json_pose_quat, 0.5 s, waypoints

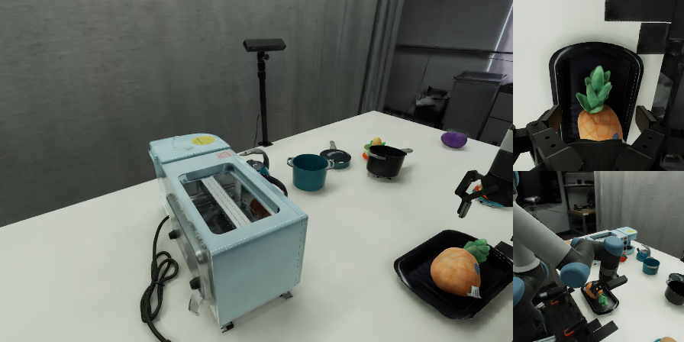R 369 -75 111, -4 24 -97, -100 3 4, 85. Camera 280 555 508, 71 -48 -51, -57 -82 -2
{"arm": {"position": [0.369, -0.075, 0.111], "rotation": [0.070, -0.690, 0.713, 0.098], "gripper": 0.085}}

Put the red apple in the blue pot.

{"arm": {"position": [0.549, -0.037, 0.139], "rotation": [0.075, -0.669, 0.734, 0.083]}}
